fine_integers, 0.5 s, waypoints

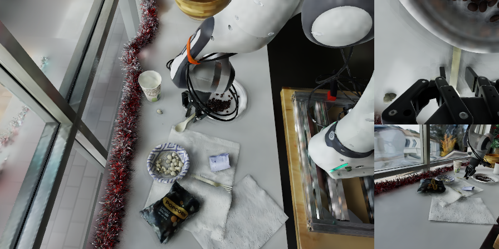R 471 -134 13, 21 27 -94, -79 61 0, 36. Camera 451 331 851, 4 -46 -89, -100 -9 0
47135,-13442,1346,-12434,25321,2227,3626

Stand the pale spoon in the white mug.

47108,-13538,1639,-12447,25322,2213,0
